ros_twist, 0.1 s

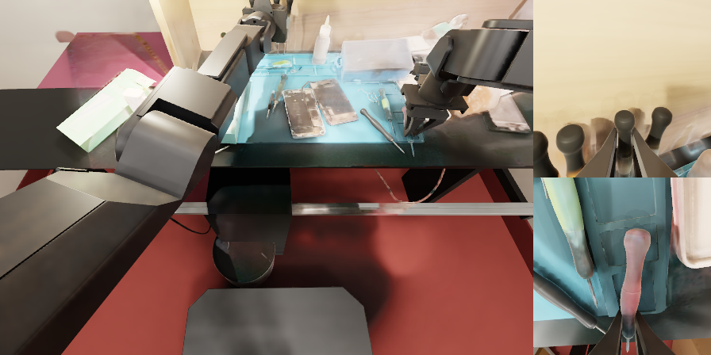R 559 -287 23, -10 2 -99, -14 -99 0, 11. L 872 -6 116, 93 -36 -10, -35 -93 9, 14. Base. Camera 219 26 419, 50 0 -86, -1 -100 -1

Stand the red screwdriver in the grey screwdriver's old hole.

right_twist: {linear: {x: 0.047, y: 0.012, z: 0.063}, angular: {x: -0.09, y: -0.34, z: -0.07}}
right_gripper: {position: 0.000}
left_twist: {linear: {x: -0.007, y: -0.017, z: -0.031}, angular: {x: 0.14, y: 0.36, z: 0.02}}
left_gripper: {position: 0.000}
cmd_vel: {linear: {x: 0.000, y: 0.000}, angular: {z: 0.00}}
